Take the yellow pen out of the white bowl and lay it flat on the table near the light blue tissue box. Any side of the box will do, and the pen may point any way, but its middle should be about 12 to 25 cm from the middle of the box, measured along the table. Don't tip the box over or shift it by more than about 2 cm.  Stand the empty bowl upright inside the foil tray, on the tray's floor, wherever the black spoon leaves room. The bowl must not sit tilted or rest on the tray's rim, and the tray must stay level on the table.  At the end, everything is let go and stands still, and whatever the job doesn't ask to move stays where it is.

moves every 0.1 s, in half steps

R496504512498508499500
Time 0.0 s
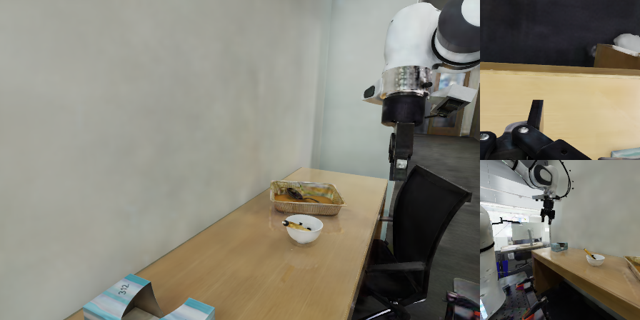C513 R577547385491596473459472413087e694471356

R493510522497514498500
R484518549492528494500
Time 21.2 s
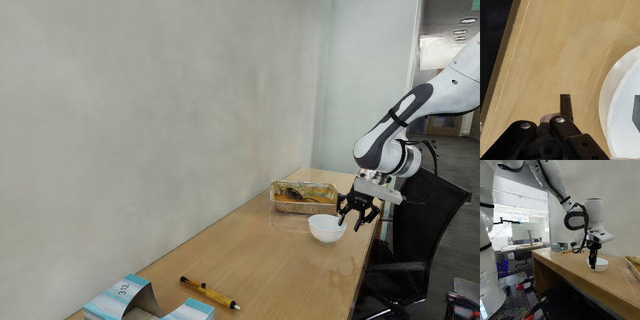C513 R590613471473596504406472520050e650475391

R492510519504498498460
R494508513503498500460
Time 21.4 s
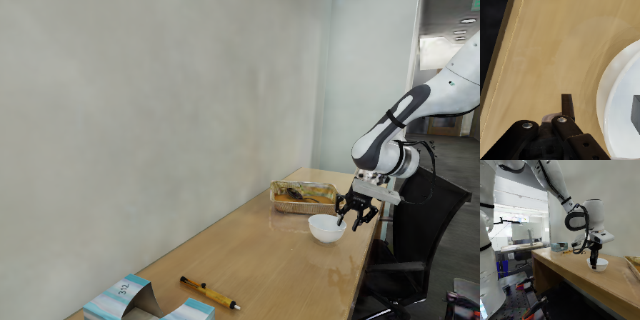C513 R590613473473596505406472519043e649476392

R497506508501500498460
R499502504500500500461
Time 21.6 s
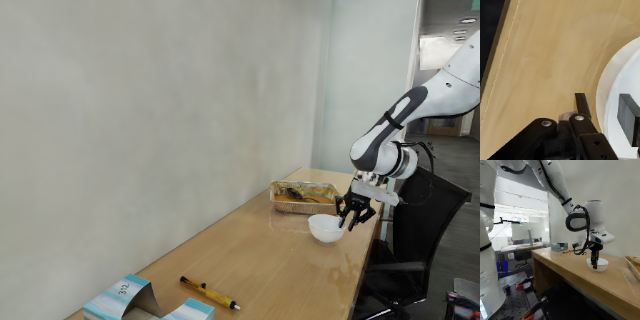C513 R589614473473596505406473519024e648476392

R500498500500500500470
R501496498500500500480
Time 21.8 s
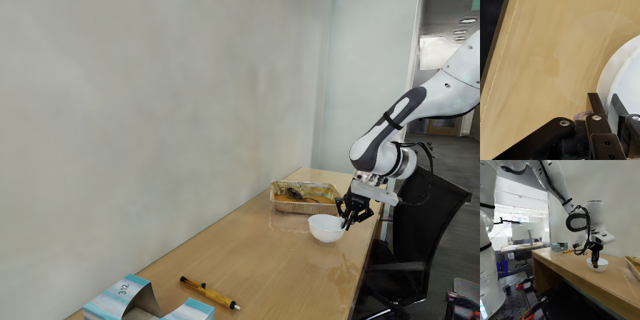C513 R589614474473596506406473519008e647477393

R502496497500500500490
R502496497500500500495
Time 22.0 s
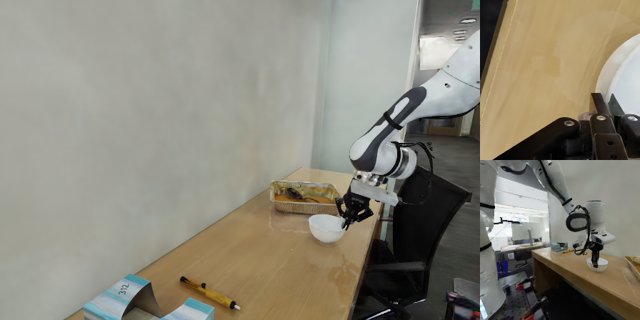C513 R589614474473596506406473519005e647477392

R502496497500500500495
R501496496500500500495
R502496497
R501496496
R502496497
R502496497
R501496496
R501496496
R502496497
R502496497
R502496497
R501496498
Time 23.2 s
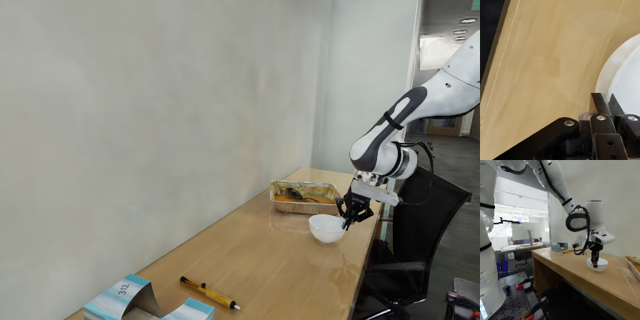C513 R590614473473596505406473519005e648476392

hold
hold
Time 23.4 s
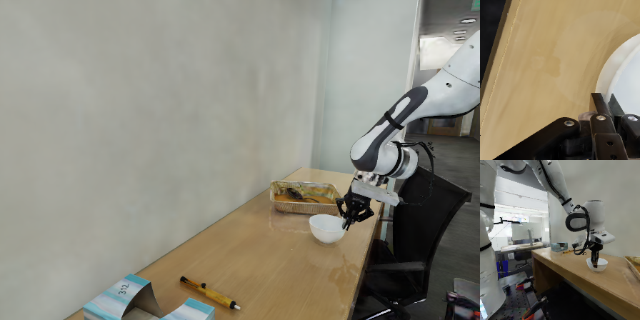C513 R590614473473596505406473519005e648476392

hold
hold
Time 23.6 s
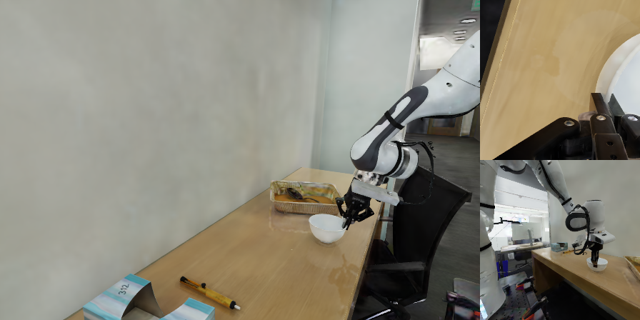C513 R590614473473596506406473519005e648476392

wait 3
R500484500
R500466500
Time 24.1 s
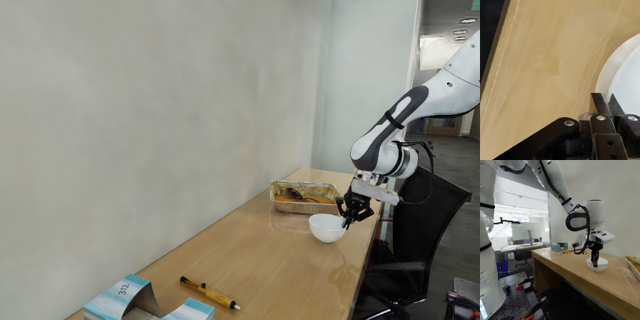C513 R590613474474596506406473519005e648476392

R500428500
R499398494
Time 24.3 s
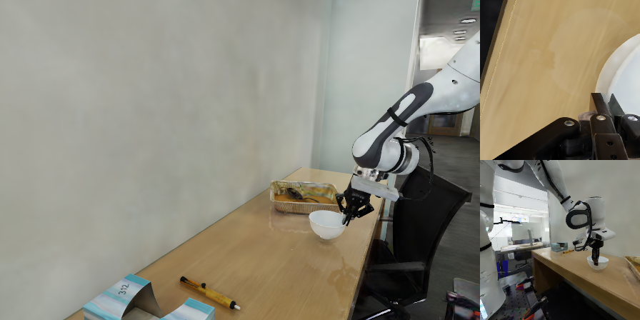C513 R590609474474596507405474519005e651475390

R495366509
R493348522
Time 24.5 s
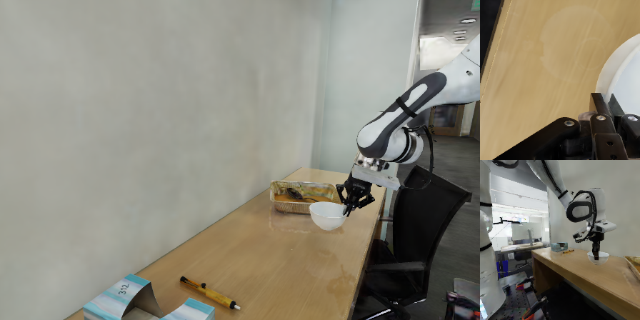C513 R590600475474596507405473518005e655472386

R481374569
R473408611
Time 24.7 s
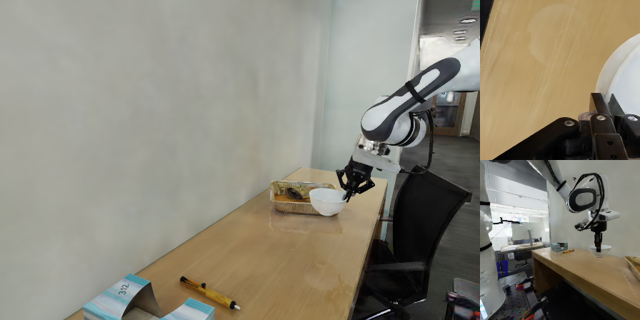C513 R589588479472596507406472519005e659471384

R465458648
R459500671
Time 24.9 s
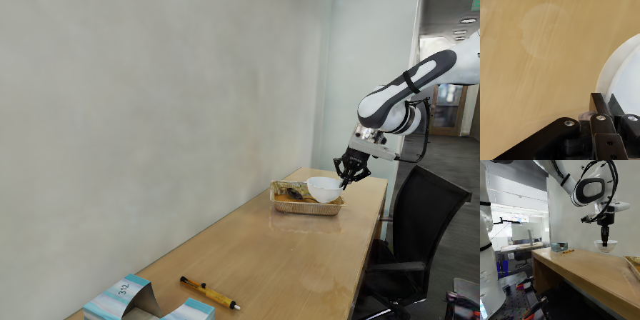C513 R588582488472596507406471520005e658472387

R451528685
R443542692497496498495
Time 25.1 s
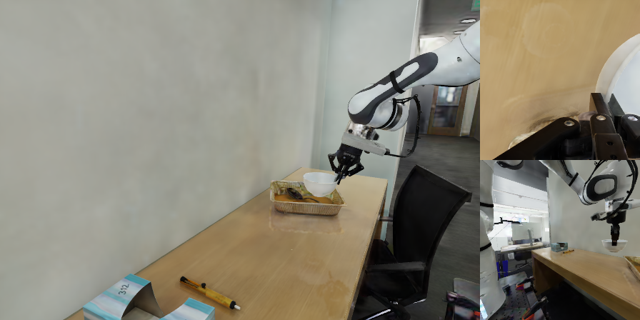C513 R587582499473596508406472521005e652476393

R438544695497494498495
R433540694497492500495
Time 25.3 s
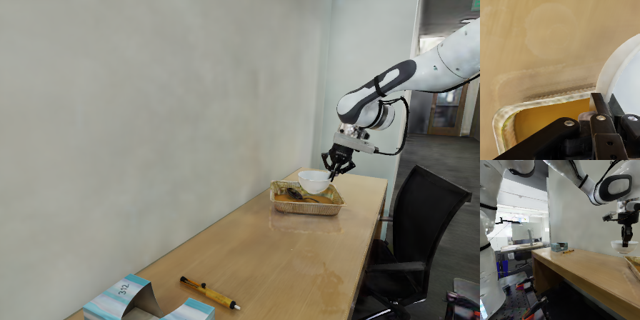C513 R585583512474596508406473522005e645482402

R433536679496492502495
R434534662498492503495
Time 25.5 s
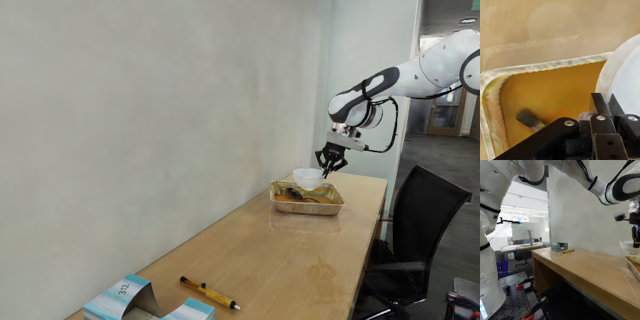C513 R583584524475597508406474522005e641490410

R439532633498492503495
R443530608496492505495
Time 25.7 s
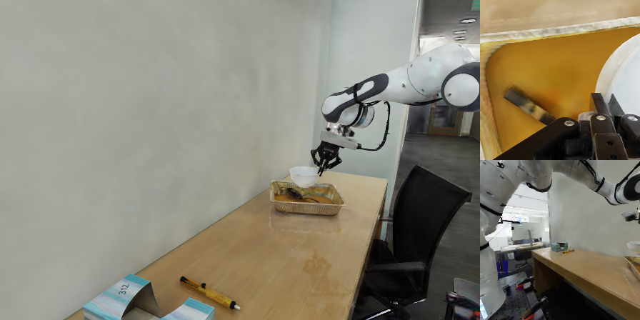C513 R581584533476597508406474522005e638497417

R449528577496492505495
R454526555496494505495
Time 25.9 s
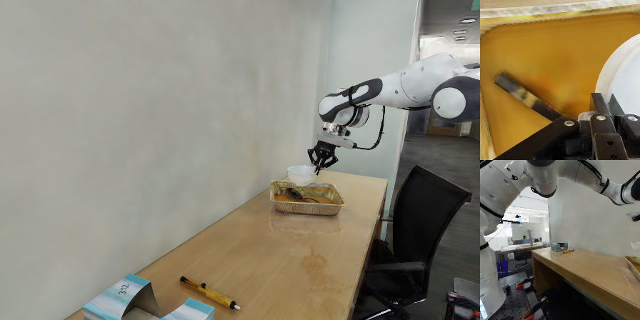C513 R580585539476597508405475521005e637503422

R460524535495494506495
R462524519495496506495
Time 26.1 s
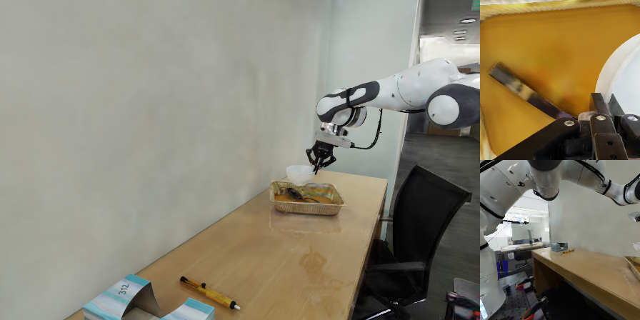C513 R579585541476597508405475520005e636506424

R467522510495496506495
R469522504495496506495
